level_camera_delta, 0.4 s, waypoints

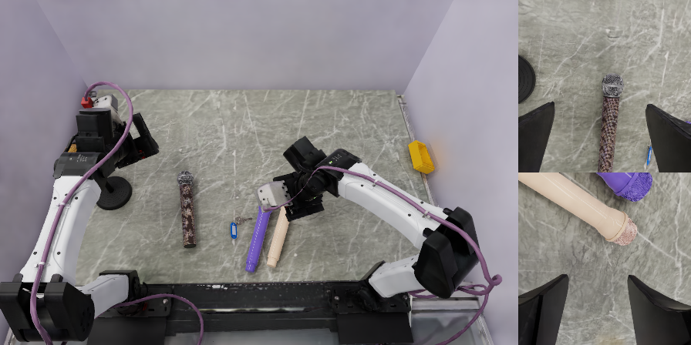R 128 821 414, -30 94 15, -34 -25 91, 58. L -283 730 497, 3 65 76, 93 -30 22, 87. Camera 964, 2 86 51, 100 -3 0

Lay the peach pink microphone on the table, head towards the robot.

R476530470495430486499
